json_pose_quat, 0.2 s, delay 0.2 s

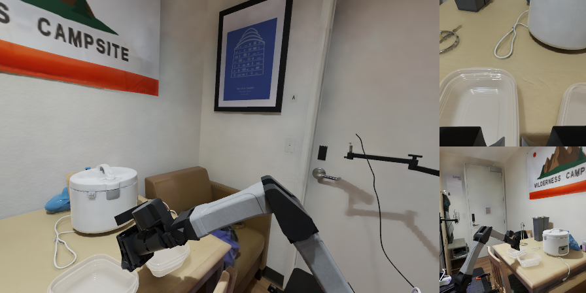R 544 245 89, 83 17 -53, 20 -98 0, 22. Camera 82 480 520, 57 -81 -14, -81 -58 7
{"arm": {"position": [0.544, 0.245, 0.089], "rotation": [0.047, -0.871, -0.087, -0.481], "gripper": 0.022}}

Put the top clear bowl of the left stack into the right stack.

{"arm": {"position": [0.545, 0.244, 0.080], "rotation": [0.045, -0.872, -0.086, -0.479]}}
